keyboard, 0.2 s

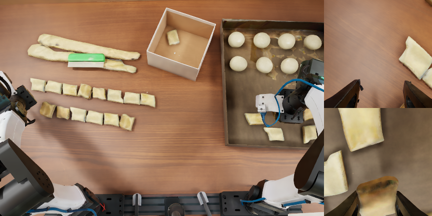R 378 860 246, 2 100 3, 9 -4 100, 36. L -469 838 290, -37 78 50, 80 0 60, 45. Camera 919, -1 96 29, 100 1 0

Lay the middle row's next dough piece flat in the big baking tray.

R> a1 f9 s4 k1 x1
